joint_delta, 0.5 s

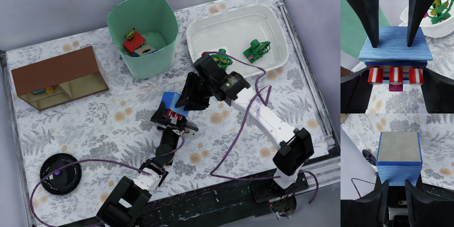R joints 26 105 96 -54 -23 60, 345 -35 201, 22 52 -83, -42 -72 -56, 30. L joints -51 106 36 70 -19 32, 353 -3 145, 86 -51 1, -43 -73 -54, 72. Camera 57 88 1387, 22 -6 -97, -27 -96 0

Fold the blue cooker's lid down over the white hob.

R503515485523501504499 L500500500500500500458
